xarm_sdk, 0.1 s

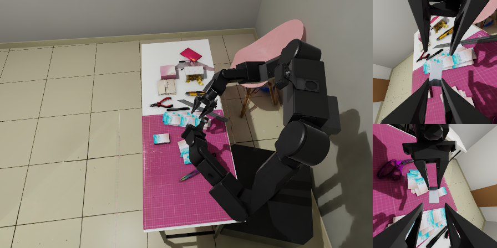R 389 -54 160, 45 72 -53, 82 -9 57, 44. L 411 9 136, 36 -79 -50, -83 -4 -55, 24. Camera 294 668 1223, 11 -52 -85, -98 -20 0
right.set_servo_cartesian([389.2, -53.8, 160.1, 132.9, -39.0, 117.6])
right.set_gripper_position(374)
left.set_servo_cartesian([410.6, 8.7, 135.6, -131.9, -42.2, -124.2])
left.set_gripper_position(207)

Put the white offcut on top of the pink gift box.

right.set_servo_cartesian([389.8, -54.4, 160.3, 132.7, -39.2, 118.0])
right.set_gripper_position(378)
left.set_servo_cartesian([411.0, 7.5, 138.7, -131.2, -42.1, -125.2])
left.set_gripper_position(154)
